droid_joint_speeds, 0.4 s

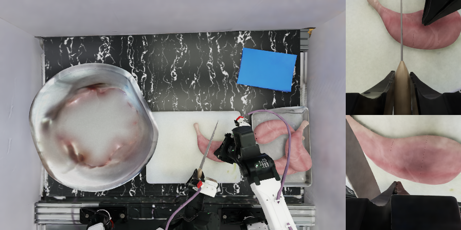R joints 14 99 71 -53 -15 36, 295 -170 80, 8 27 -96, -33 -90 -28, 0. L joints -74 106 71 -13 -42 -35, 216 -96 96, 78 -29 -56, -35 -94 0, 20. Camera 455 0 852, -2 1 -100, 0 -100 -1

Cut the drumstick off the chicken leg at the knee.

[-0.02, 0.03, -0.02, 0.03, -0.01, -0.08, 1.00, -0.02, 0.06, 0.08, -0.05, -0.03, -0.04, 1.00]
